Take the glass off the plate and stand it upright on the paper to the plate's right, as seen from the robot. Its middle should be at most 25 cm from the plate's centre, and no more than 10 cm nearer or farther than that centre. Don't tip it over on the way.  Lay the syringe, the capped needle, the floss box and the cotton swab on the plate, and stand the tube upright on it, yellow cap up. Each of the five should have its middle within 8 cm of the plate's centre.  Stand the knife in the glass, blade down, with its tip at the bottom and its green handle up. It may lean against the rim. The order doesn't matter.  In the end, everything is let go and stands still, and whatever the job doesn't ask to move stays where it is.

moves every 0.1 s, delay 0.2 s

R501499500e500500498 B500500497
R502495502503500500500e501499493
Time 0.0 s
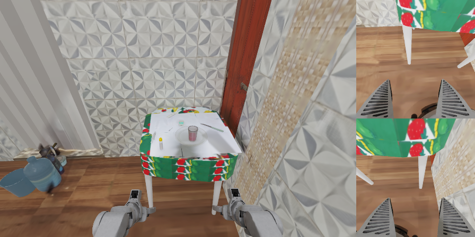C532 R566706353500585552600500499119e554603233 L455707353503586551600498498119e440603234 E500533

R504489504507500499500e503498484
R507483505511500499500e504497475
R508476505513500499500e505495469
R508468503515500499500e506493465
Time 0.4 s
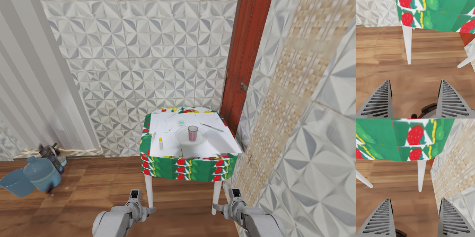C532 R568702355501580560600499499119e555602228 L455707353503586551600498498119e440603234 E500533

R508459502517500499500e508490460
R508452499519500499500e508487457
R507444495519500499500e508484456
R505438491519500500500e508482456
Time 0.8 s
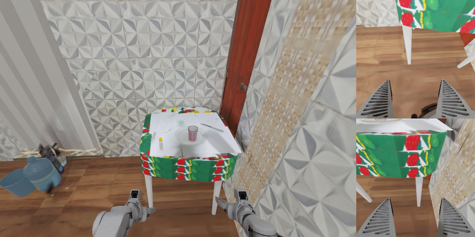C532 R570685358502563577600499499119e557599214 L455707353503586551600498498119e440603234 E500533

R503433489519499500500e508479458
R502432486519499500500e508478460
R501432484518500501500e508477463
R501435482516500501500e507477467
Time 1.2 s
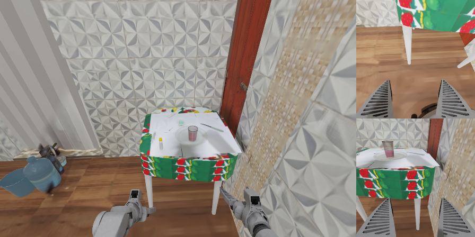C532 R571655355501537593600499499119e560591197 L455707353503586551600498498119e440603234 E500533

R499441482514499501500e506478472
R500450484511500501500e505481478
R500462487508500501500e504486484
R500477492505500501500e503491490
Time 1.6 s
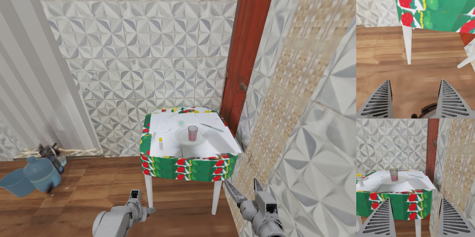C532 R571633349500520598600500500119e562584188 L455707353503586551600498498119e440603234 E500533

R500491496e502496496
R500497499
hold
hold
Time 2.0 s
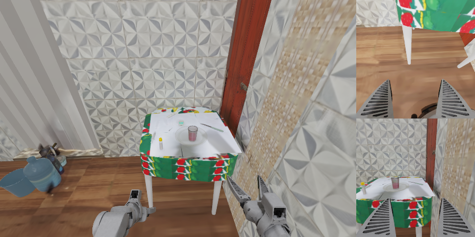C532 R571630348500517599600501500119e563581186 L455707353503586551600498498119e440603235 E500533

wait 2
B505500505
B510499510
B515498514
B519498514
B521497516
B521497516
B521496517
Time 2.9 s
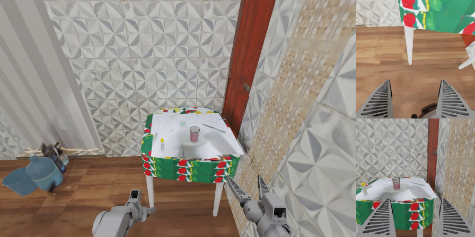C532 R570629349499517599600501500119e563581187 L454707354502586551600498499119e440603235 E500533

B521496517
B522496517
B522496517
B522496516
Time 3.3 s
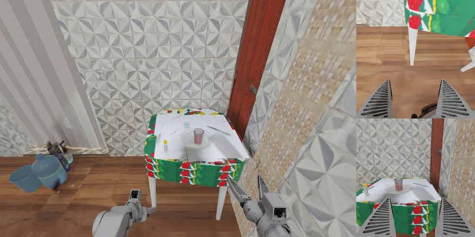C532 R572633352498517599600501502119e567585189 L455711355502586551600498500119e443607236 E500533

B522496516
B522496516
B522496516
B522496517
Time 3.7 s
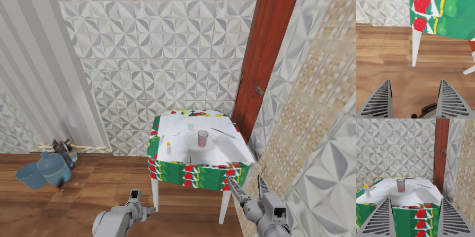C533 R565636347499517599600501500119e558588184 L449713351502586551600498499119e435610232 E500533

B521496517
B521496517
B521496517
B521496517
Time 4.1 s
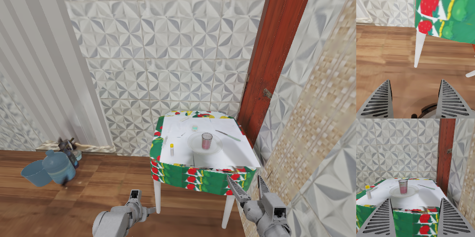C532 R566633348499517599600501501119e560585186 L450711352502586551600498500119e437607233 E500533

B522496516
B522496516
B522496516
B522496517
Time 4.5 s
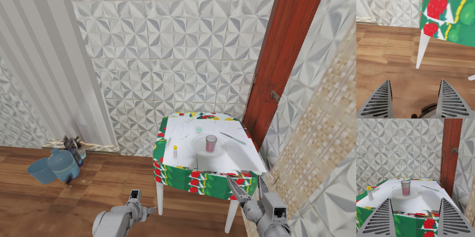C532 R568634349498517599600501502119e564586187 L452712352502586551600498500119e440608233 E500533

B521496517
B521496517
B521496517
B522496517
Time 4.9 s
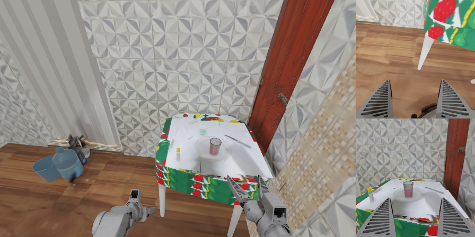C533 R567637346500517599600501500119e559589183 L451715351503586551600498498119e436611232 E500533

B522497516
B522497516
B522497516
B522498517
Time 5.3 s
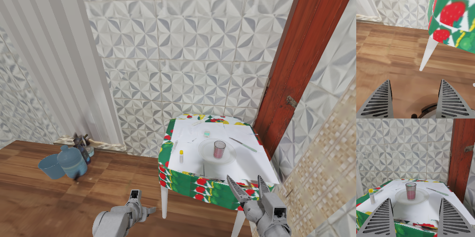C532 R568634347498517599600501502119e563586184 L451712350502586551600498500119e439608231 E500533

B522498517
B522499517
B522499517
B522499516
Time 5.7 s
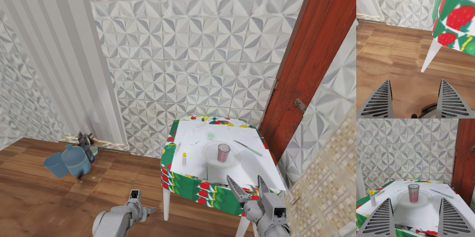C533 R568635348499517599600501501119e562587185 L452713352502586551600498500119e439609233 E500533

B522498516
B522498517
B522498516
B522498517
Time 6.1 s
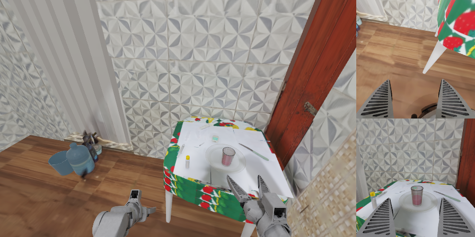C533 R567636348499517599600501501119e561588185 L451714351502586551600498500119e438610233 E500533

B522499517
B522499517
B522499517
B522498516
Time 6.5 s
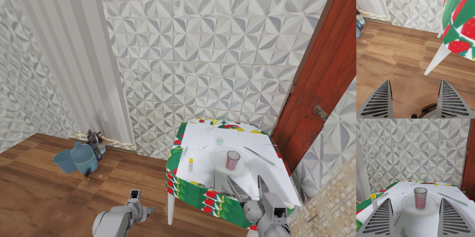C533 R567639350499517599600501501119e561591187 L451717354502586551600498499119e437613235 E500533

B522498516
B522498516
B522498517
B522498517
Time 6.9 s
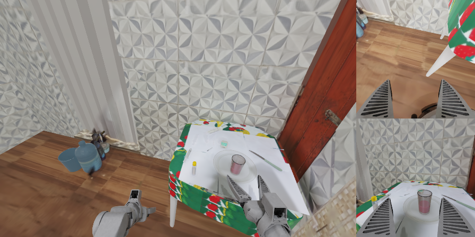C532 R571634348500517599600501500119e564586185 L455712352502586551600498499119e441608234 E500533

B522499517
B523499517
B523499516
B523498516
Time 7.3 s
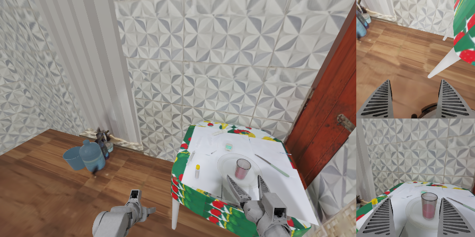C533 R566635348499517599600501501119e560587186 L449712352502586551600498500119e436609233 E500533

B522498516
B522498517
B522498517
B522498517
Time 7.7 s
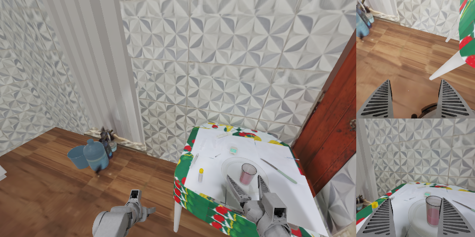C532 R568635349499517599600501500119e561587187 L452713354502586551600498499119e438609235 E500533

B522498517
B522498516
B522498516
B522498516
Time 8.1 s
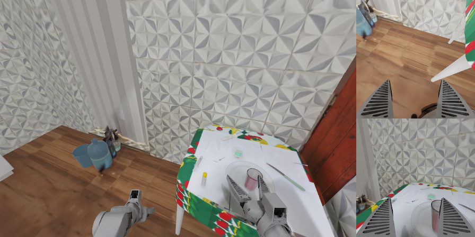C533 R567635346498517599600501502119e562587183 L451713349502586551600498500119e438609230 E500533

B522498517
B523498517
B523498517
B523498517
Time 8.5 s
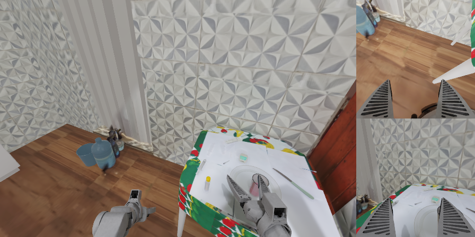C533 R564638347499517599600501501119e559590184 L448715350502586551600498500119e435612232 E500533

B523498516
B522498516
B522498516
B522498517
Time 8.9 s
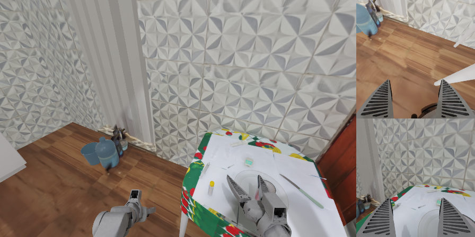C533 R568635346499517599600501501119e562587183 L452713350502586551600498499119e438609231 E500533

B522498517
B522498517
B522498517
B522498516
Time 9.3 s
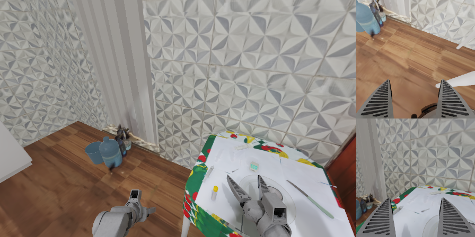C532 R567636350497517599600501503119e564588188 L450714352501586551600498502119e440610233 E500533

B522498516
B522498517
B523498516
B523498517
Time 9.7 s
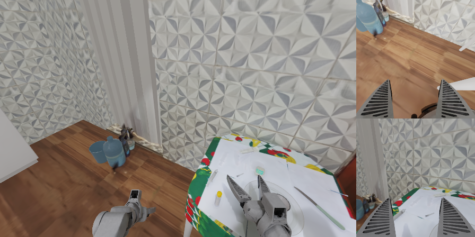C533 R570636345500517599600501500119e563588183 L453714350502586551600498499119e439610231 E500533

B523498517
B523498517
B522498517
B517498512
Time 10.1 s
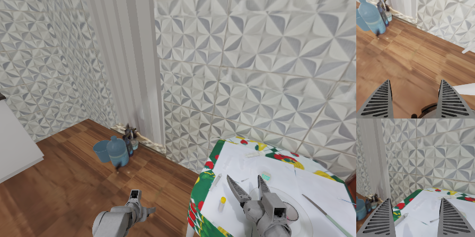C532 R568634348500517599600501500119e561586185 L452712353503586551600498499119e438608234 E500533

B512499507
B508499503
hold
hold
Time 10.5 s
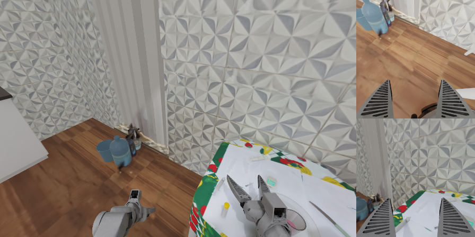C533 R569633343500517599600501500119e562585180 L453710348503586551600498499119e439607229 E500533

hold
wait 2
R513505491498501500500e501495495
R542515467493503501500e503481482
R571521439488505501500e506463468
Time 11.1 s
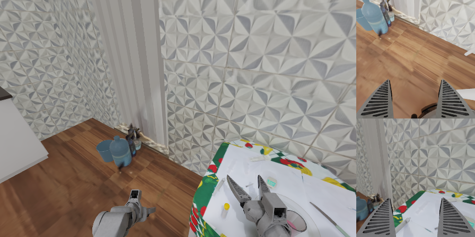C533 R577639346499517598600501501119e571588182 L459716350502586551600498500119e447612231 E500533

R580517422486505501500e507450462
R568508424487504500500e506449466
R542503445490502499500e503461477
R516502474495500500500e501481490
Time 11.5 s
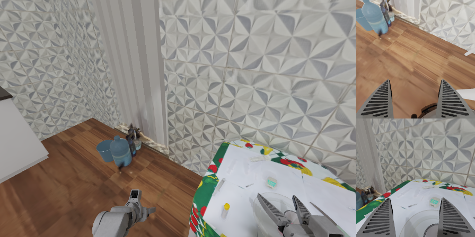C533 R608642321505532595600501494119e573576173 L459716350502586551600498500119e447612231 E500533

R503503492
R501503498
R502503498
R501502498
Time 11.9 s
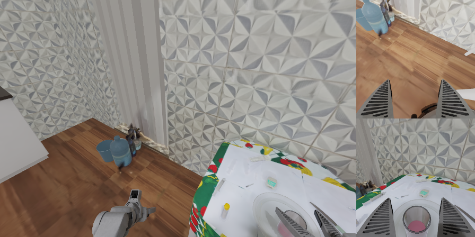C533 R611642315505535593600501494119e574569169 L459716350502586551600498500119e447612231 E500533

R501502499
hold
hold
hold
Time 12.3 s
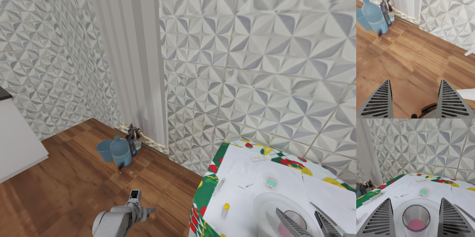C533 R612643315505536593600501494119e574570169 L459716350502586551600498500119e447612231 E500533

hold
R500505500500500500491
R500511501500500500491
R498512503
R498511504
R498511504
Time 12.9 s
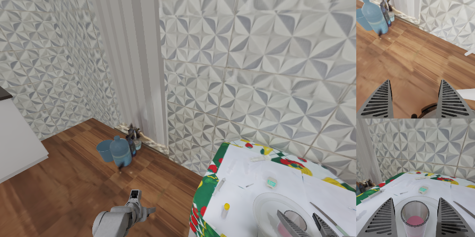C533 R612647314506537593600501493109e574571170 L459716350502586551600498500119e447612231 E500533

R498511504
R498510504
R498509504
R498505504
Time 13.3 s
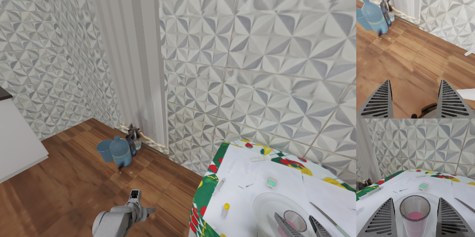C533 R612652315506537593600501493109e574575172 L459716350502586551600498500119e447612231 E500533

R498504503
R497506502
R497507502
R498502503
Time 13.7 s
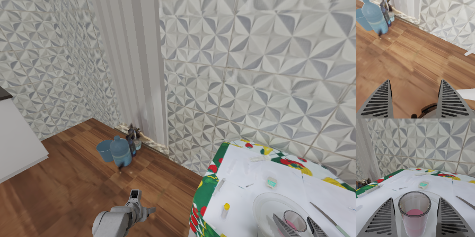C533 R612656315506537593600501493109e574577173 L459716350502586551600498500119e447612231 E500533

R498500503
R497501502
R497502502
R498501502
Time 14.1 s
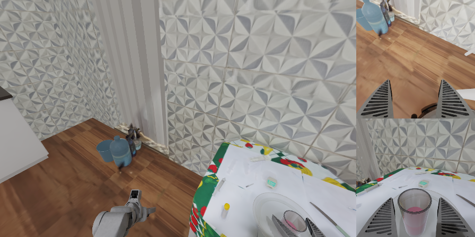C533 R612658315506537593600501493109e573578174 L459716350502586551600498500119e447612231 E500533

R498499502501500499461
R497498502501500499461
R498497502501500500479
R499497502501499500493
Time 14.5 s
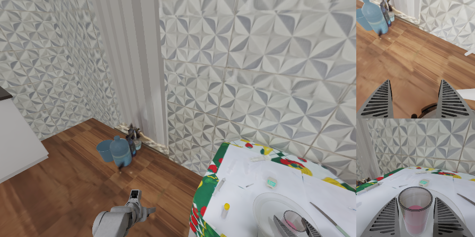C533 R612659315506536593600501493078e573579174 L459716350502586551600498500119e447612231 E500533

R499497502501499500493
R500497502501500500493
R500492501
R500486501
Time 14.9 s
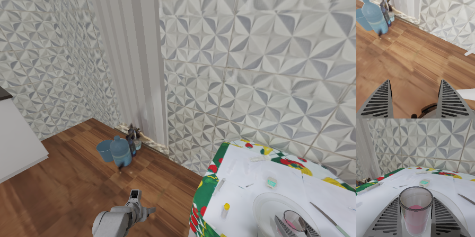C533 R612658316505536593600501494078e573578174 L459716350502586551600498500119e447612231 E500533

R501485499
R501488497
R501494497
R501500497
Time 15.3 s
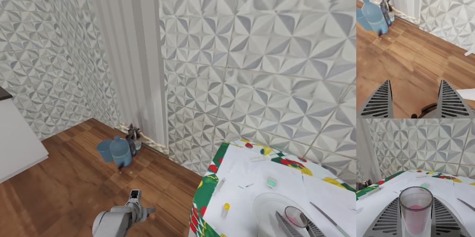C533 R611652317505535594600501494078e574577173 L459716350502586551600498500119e447612231 E500533

R501502498
R501502498
R501502498
R501502498
R501501498
hold
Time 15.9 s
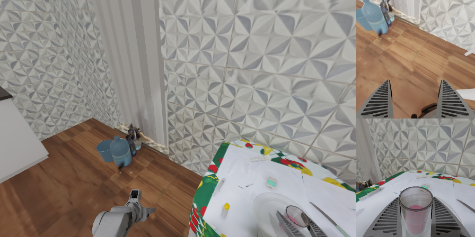C533 R611652316505535593600501494078e574576172 L459716350502586551600498500119e447612231 E500533

hold
R505500498500502500490e501498499
R517498491501507500490e504492495
R532496481501512500490e507485491
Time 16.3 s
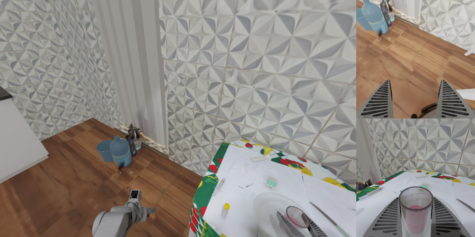C533 R613652316507535593600501492078e574574171 L459716350502586551600498500119e447612231 E500533

R545496469501517500490e510479489
R553497457501521500490e511475488
R556499448500523500490e512474488
R553500445499522500490e512475490
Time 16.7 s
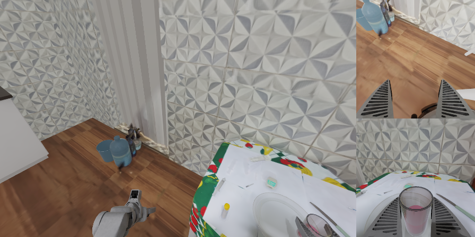C533 R631651304529534589595502468078e577568168 L459716350502586551600498500119e447612231 E500533

R542501451498517500490e510479492
R525500467498510499490e506486495
R508499486499504499490e503494498
R500499498
